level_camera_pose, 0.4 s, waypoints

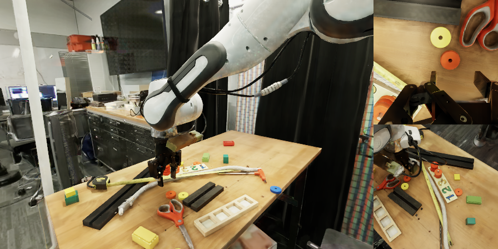R -83 345 597, 0 100 -1, -62 -1 -79, 57. Camera 406, -1 24 97, 100 4 0
R479586399500600499438499421057

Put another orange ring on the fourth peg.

R481599398500600500435500424056
